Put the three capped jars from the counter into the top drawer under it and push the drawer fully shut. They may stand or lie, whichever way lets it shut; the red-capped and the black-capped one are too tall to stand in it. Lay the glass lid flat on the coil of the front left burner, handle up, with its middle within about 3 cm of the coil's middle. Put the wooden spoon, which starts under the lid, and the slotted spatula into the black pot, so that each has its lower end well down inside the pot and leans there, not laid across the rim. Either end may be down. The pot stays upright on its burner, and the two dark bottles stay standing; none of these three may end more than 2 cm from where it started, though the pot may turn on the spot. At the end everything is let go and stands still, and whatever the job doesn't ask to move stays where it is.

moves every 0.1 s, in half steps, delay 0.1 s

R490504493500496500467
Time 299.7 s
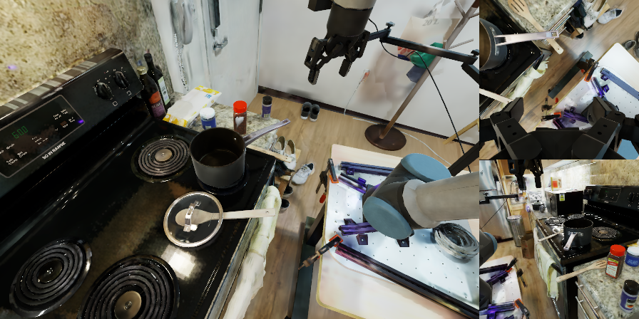C550 R556574377500600502591500540085

R479508484501494501467
R451518464503486503470
R431528447503480503485
R402542425504470504500
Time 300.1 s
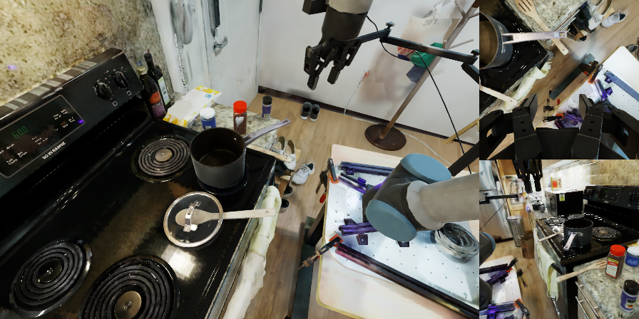C550 R551576374498600503589500545052

R385548413504464504500
R374552405506462506500
R374552402504462504500
R376552403506462506500
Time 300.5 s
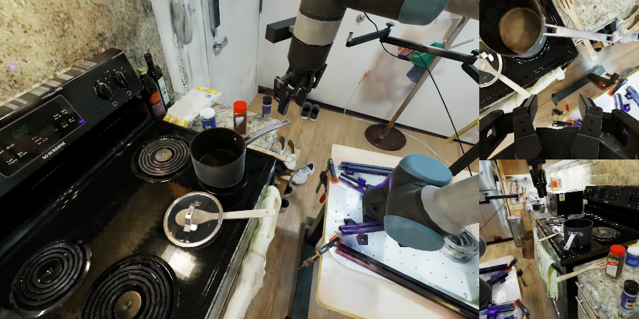C550 R530583358493600506577502564052

R373552403506460506500
R373552403506460506500
R373552403506462506500
R374552405506462506500
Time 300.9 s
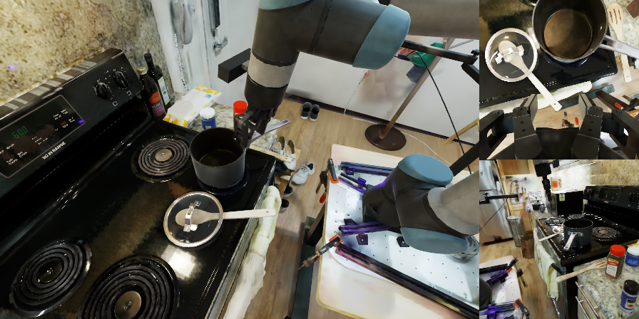C550 R507592341487599507559502581052

R376550406506462506500
R391544416507466504500
R405538428506470503500
R437528452504480501500
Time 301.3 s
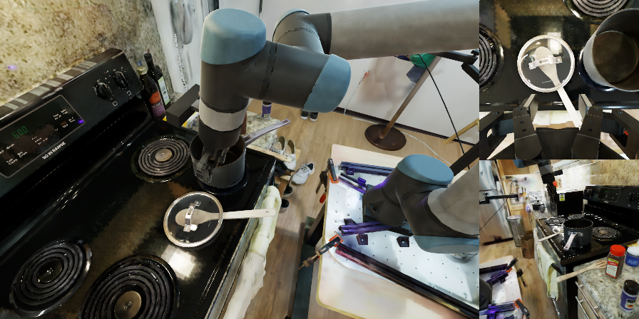C550 R485600324482598507539501592052

R457520467501486501500
R483512486
R493506493
R501504499
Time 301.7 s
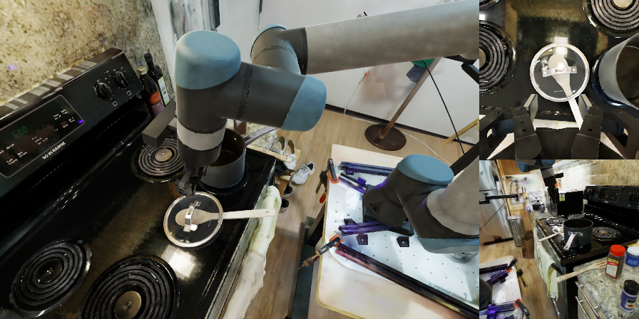C550 R478603319480598506532500595052

R501504499
R501504499
R501504499
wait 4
R499508501501492499500
R497514503500484497500
R491528503503464494500
R487538504502448493500
